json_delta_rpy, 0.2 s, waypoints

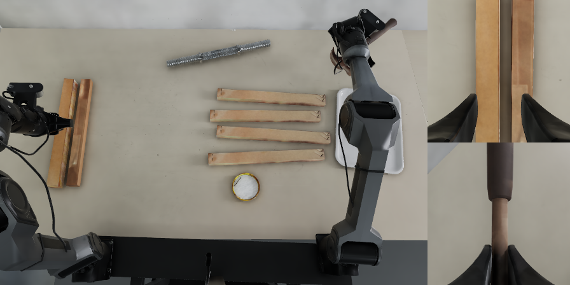R 575 -439 73, 32 -45 -83, -80 -59 1, 13. L 327 432 118, 32 4 -94, 1 -100 -4, 39. Camera 1 4 851, 34 -1 -94, -2 -100 0

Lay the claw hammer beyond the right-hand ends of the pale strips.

{"right": {"position": {"x": 0.7, "y": -22.1, "z": -23.6}, "rotation": {"roll": 1.5, "pitch": 2.0, "yaw": -3.7}, "grip": 0.00}, "left": {"position": {"x": 0.3, "y": 0.2, "z": 0.1}, "rotation": {"roll": 0.1, "pitch": -0.1, "yaw": 0.0}}}
